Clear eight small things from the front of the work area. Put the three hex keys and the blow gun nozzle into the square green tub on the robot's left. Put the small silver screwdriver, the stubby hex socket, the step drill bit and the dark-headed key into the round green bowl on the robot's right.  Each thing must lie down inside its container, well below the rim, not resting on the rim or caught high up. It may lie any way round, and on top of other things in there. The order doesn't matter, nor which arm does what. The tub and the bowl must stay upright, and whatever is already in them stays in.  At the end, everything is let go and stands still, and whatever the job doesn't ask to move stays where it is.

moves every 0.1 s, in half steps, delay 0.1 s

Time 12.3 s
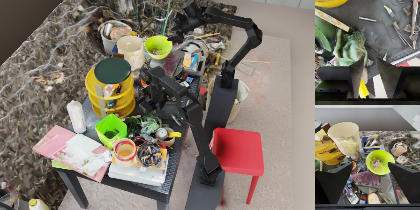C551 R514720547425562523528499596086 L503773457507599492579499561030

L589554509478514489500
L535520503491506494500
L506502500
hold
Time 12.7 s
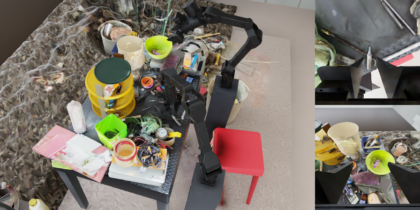C551 R514720547425562523528499596086 L518782460513597478584501554030

hold
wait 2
L503512499500502500500
L508522497
L506520496500504500500
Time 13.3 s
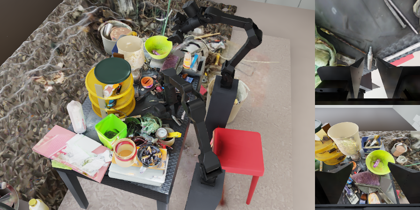C551 R514720547425562523528499596086 L519784459514597478584501554030

L503516497
L501516496
L501516498
L498510499
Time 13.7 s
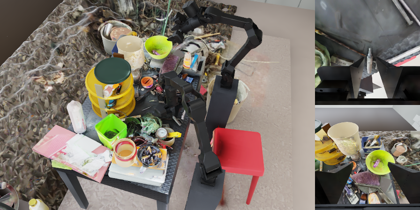C551 R514720547425562523528499596086 L520787458513597478585500552030

L500508500500498500470
L501504498500498500470
L500502500500500500485
L501502498500500500489
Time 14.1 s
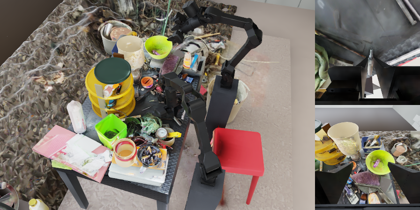C551 R514720547425562523528499596086 L520788458513597478585500553011

L498456499500500500489
L496414499499500502489
L469398490505496509490
L443408480512494513490
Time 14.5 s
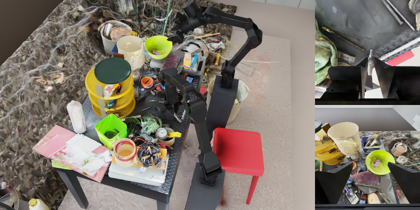C551 R514720547425562523528499596086 L519778458513597479585501553011

L417424472518492520490
L406432465519492523490
L401436463521490523490
L400436465521490523490
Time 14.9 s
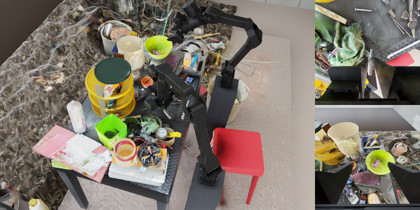C551 R514720547425562523528499596086 L503763452501600490581505558011

L402436466523490524490
L402434466523490524490
L401434463521490523490
L401434463521490523490
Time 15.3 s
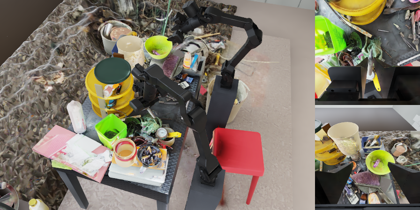C551 R514720547425562523528499596086 L483750445486599505576508565011

L400434465521490523490
L402434466521490523490
L402436466521490523490
L402436466521490523490
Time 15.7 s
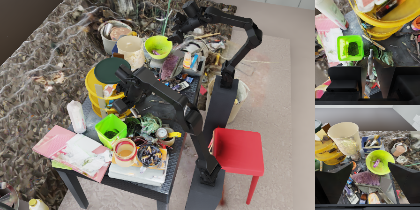C551 R514720547425562523528499596086 L463738438469594517569510572011

L442462479512494513490
L481486493504500506490
hold
hold
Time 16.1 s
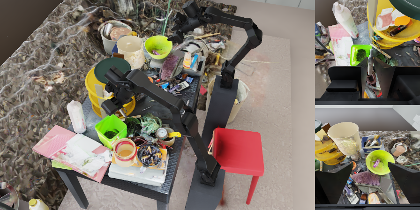C551 R514720547425562523528499596086 L453732434462590522566510574011

hold
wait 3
L487522499498500495490
L458586497493500484490
L438660489487502473490
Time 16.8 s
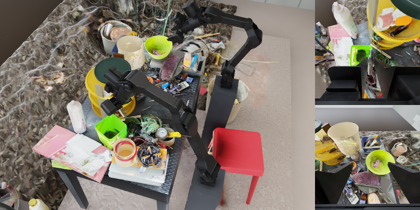C551 R514720547425562523528499596086 L451735434463590522566509574011

L434706476484502464490
L450700470488502465490
L473638476492500476490
L491558490497500490490
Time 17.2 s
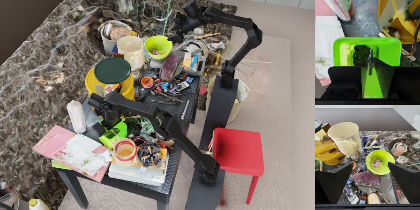C551 R514720547425562523528499596086 L440772429485598513568501573011

L498508499
hold
hold
hold
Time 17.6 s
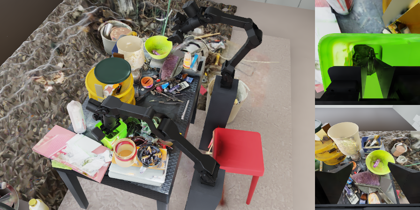C551 R514720547425562523528499596086 L439776428487598513568500573011

hold
L502502501500500500514
L500502500500500500510
L503472499503500503509
L506440500507500509500
L508424497509500510500
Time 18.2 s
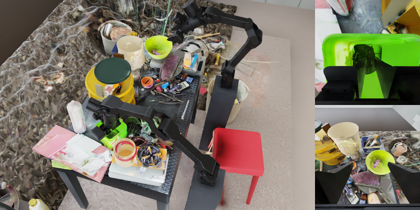C551 R514720547425562523528499596086 L440773428485598514568500573019

L509426495507500509500
L517428489503500510524
L526424482499500508524
L539422472490498509511
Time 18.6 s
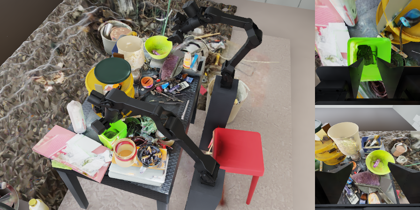C551 R514720547425562523528499596086 L442757427479596518568501573038

L548416465486496509500
L532450478491498507500
L510484491
L501504498
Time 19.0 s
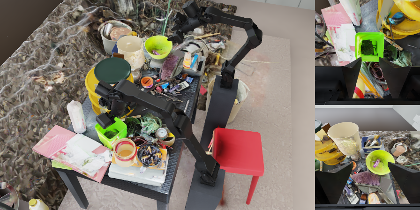C551 R514720547425562523528499596086 L449744422473596512567510573043

hold
hold
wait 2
R490506492501496498500
R466526472498486493500
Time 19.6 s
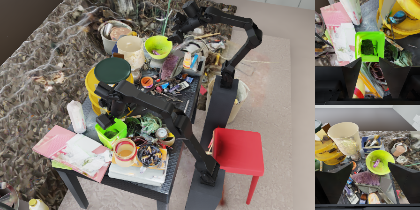C551 R513720547425563523528499596086 L449745422473596512567510574043

R433554440499474487500
R410582407499462480500
R401608373499452474500
R408626346500446472500
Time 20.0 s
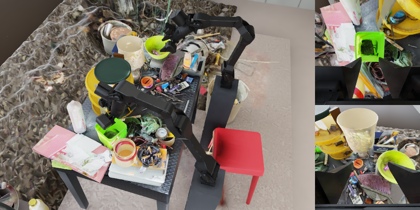C551 R500732533430571508508498600086 L449745422473596512567510574043

R427642325502444473500
R453650318504444474500
R480644327504448474500
R500628347504454478500
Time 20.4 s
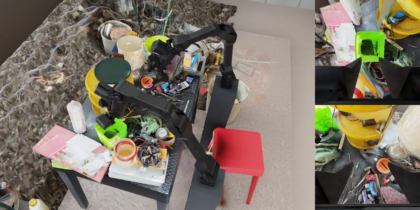C551 R488761499446583484470498595086 L449745422473596512567510574043

R511602384504466484500
R511564429504480491500
R506526474501492496500
R501506498
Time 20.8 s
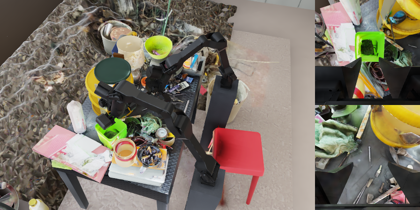C551 R490778479459588476450500587086 L449745422473596512567510574043

hold
hold
hold
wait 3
R495504496500500500460
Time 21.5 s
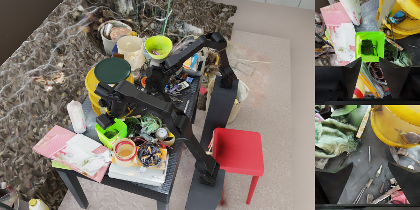C551 R489779479459588476450500587086 L449745422473596512567510574043

R490510494500500500460
R490512494500500500460
R489512496500498500471
R489514496500498500493
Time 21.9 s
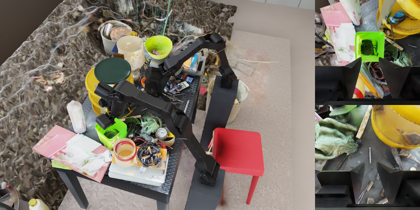C551 R488781478460588476450500586026 L449745422473596512567510574043

R490512494
R490510494
R489508496
R491510496
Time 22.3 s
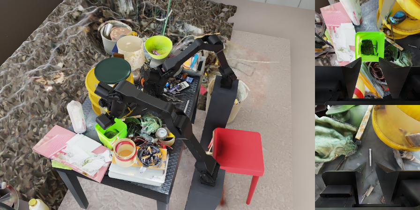C551 R486783477460588476449500586021 L449745422473596512567510574043

R493508497
R494508498
R494508498
R495510496
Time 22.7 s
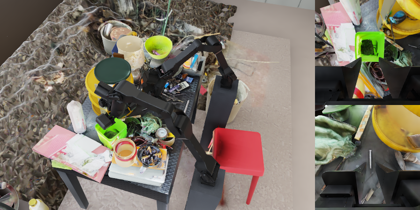C551 R485785476460588476449500586021 L449745422473596512567510574043

R495510496
R494508498
R494508498
R494508498
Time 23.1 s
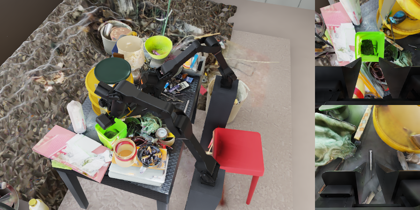C551 R484786476460588476449500586021 L449745422473596512567510574043

R496504499
R498506499
R497508501
R500508500
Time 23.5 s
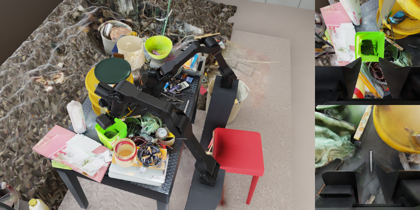C551 R484787475460588475449500586021 L449745422473596512567510574043

R500508500
R500508500
R500508500
R500506500
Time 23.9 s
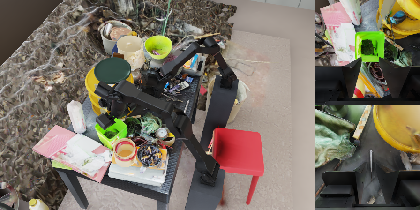C551 R484789475460588475449500586021 L449745422473596512567510574043

R500504500
R500504500
R502506501
R502506501
hold
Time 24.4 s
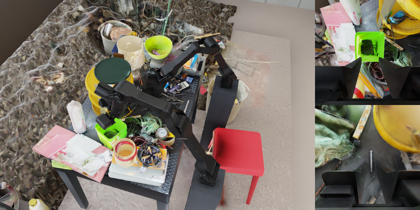C551 R484789475460588475449500586021 L449745422473596512567510574043

hold
R500500500
R500498500
R498498499500498500480
R498500499500498500480
R499500502500500500493
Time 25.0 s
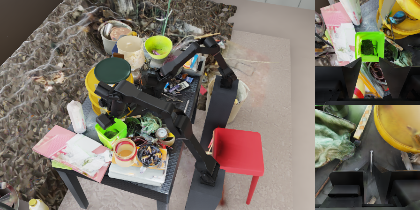C551 R484789475460588475448501586005 L449745422473596512567510574043

hold
R518466514
R535428525
R540418552501510498499
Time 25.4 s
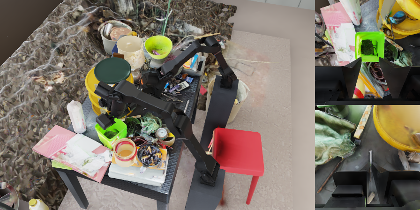C551 R486785477460588475449501586002 L449745422473596512567510574043

R537428570503516497499
R532436588504522495499
R531438592504524495499
R531442596505526493499
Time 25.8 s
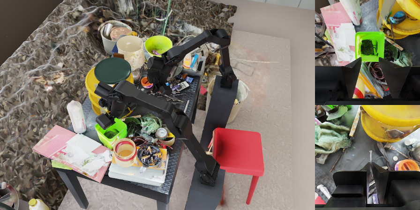C551 R493770491459589481458500591002 L449745422473596512567510574043

R532442594505526493499
R529440595504526495499
R529438595503526497499
R530438593504526495499
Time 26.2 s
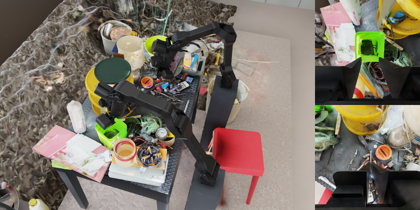C551 R498758510461592491475498597002 L449745422473596512567510574043

R530440593504526495499
R529440595504526495499
R529440595504526495499
R532440594504526495499
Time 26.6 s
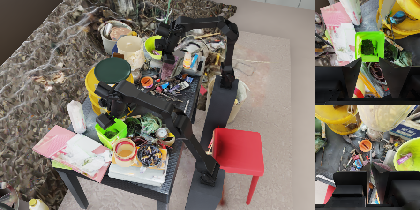C551 R504746529463593501493496600002 L449745422473596512567510574043

R532440594504526495499
R519464557503514497499
R506488517
hold
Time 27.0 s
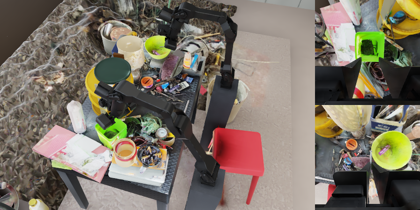C551 R509736544466594509507493600002 L449745422473596512567510574043

hold
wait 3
R490514515501502498499
R467550558501502492499
R447594608503502486499
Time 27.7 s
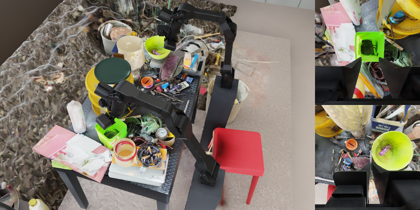C551 R507739546468594509507493600002 L449745422473596512567510574043

R449626637504504484499
R468626631503502486499
R485590593502502490499
R495538541
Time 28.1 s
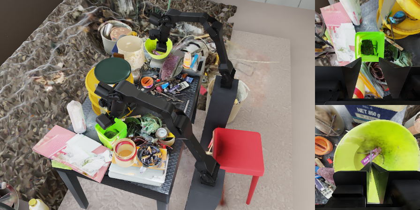C551 R499762570478597510508491599002 L449745422473596512567510574043

R497506507
R498496499
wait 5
R500498500500500500514
R500494500500500500514
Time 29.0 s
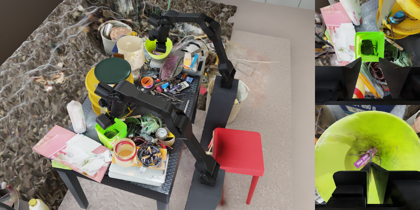C551 R499765573479597511508491599002 L449745422473596512567510574043

R507466488501500503518
R514442475502500505500
R528432451498506510500
R538438431493514512500
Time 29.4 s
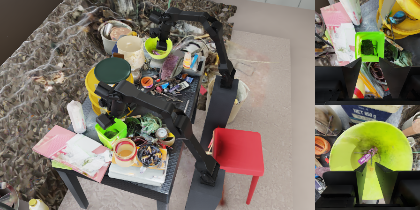C551 R501757569476596512508490599019 L449745422473596512567510574043

R547440419490518513500
R548440416490518515500
R551440415492518516500
R551440415492520514500
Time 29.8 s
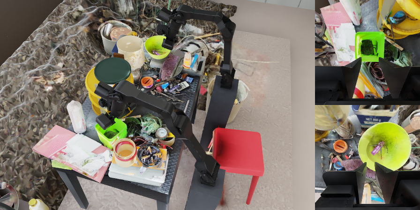C551 R509744553467594510521497598019 L449745422473596512567510574043

R530464450494512509500
R510490485
R501504503
hold
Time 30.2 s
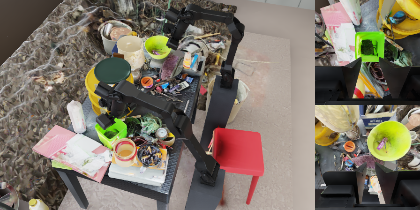C551 R514738545463592510528501596019 L449745422473596512567510574043

hold
hold
R488510491
R464532465499494497500
R434564427498488495500
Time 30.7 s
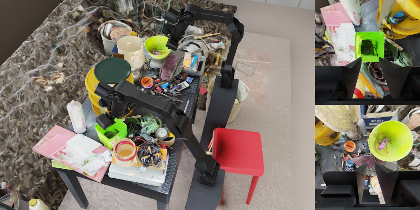C551 R513739543463592509527501596019 L449745422473596512567510574043

R415592387498482493500
R416614353500480494500
R434626330500478494500
R459630325500480494500
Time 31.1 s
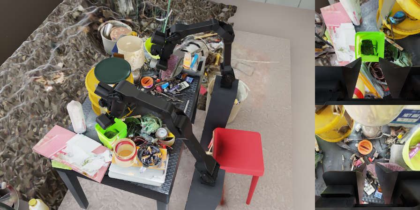C551 R498759519466594505515500599019 L449745422473596512567510574043

R482618338501482496500
R500596369501486498500
R507560421501490498500
R504524469
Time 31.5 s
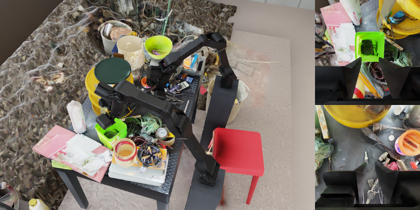C551 R495780490469595501503499600019 L449745422473596512567510574043

R500504496
hold
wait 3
R494510500500504500500
R489520500500508500500
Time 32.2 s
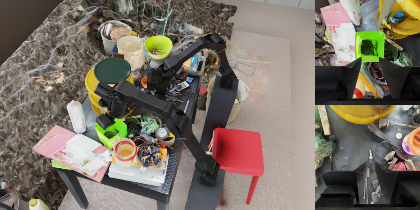C551 R495782488469595502502499600019 L449745422473596512567510574043

R489518500500506500500
R492516499
R491516501
R494514500
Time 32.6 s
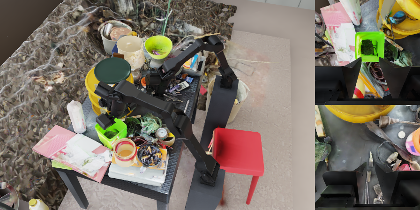C551 R493786488469595503506499600019 L449745422473596512567510574043

R496510500
R498504499500500500481
R500502500500500500481
R500502500500500500492
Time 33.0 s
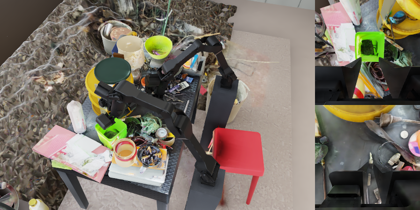C551 R493788488469595503506499600008 L449745422473596512567510574043

R500502500500500500494
R500462504500502500494
R504424512500502500494
R510414540500506500494
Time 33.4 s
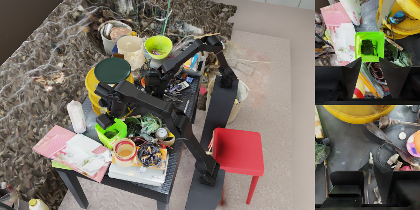C551 R493784488469595503506499600007 L449745422473596512567510574043

R519430567499510497494
R522438586499512497494
R525442589499512497494
R526444587499512497494
